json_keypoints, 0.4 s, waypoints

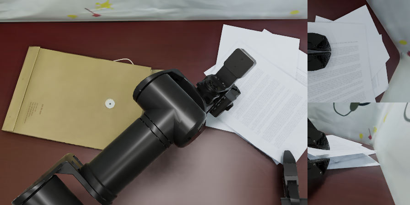R 331 -228 40, 94 0 -33, -31 -28 -91, 18. L 500 -96 19, 48 -44 -76, -67 -74 0, 0. Camera 155 68 890, 31 4 -95, 11 -99 0
{"right": {"points": [217.5, -227.8, 79.5, 336.8, -222.5, 57.2, 324.9, -233.2, 23.1]}, "left": {"points": [442.7, -43.2, 110.3, 493.7, -103.2, 19.2, 507.2, -88.5, 19.2]}}

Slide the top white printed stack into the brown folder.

{"right": {"points": [217.9, -229.2, 70.1, 336.2, -226.0, 48.0, 331.3, -232.8, 29.8]}, "left": {"points": [442.5, -43.6, 110.4, 493.4, -103.6, 19.2, 506.8, -88.8, 19.2]}}
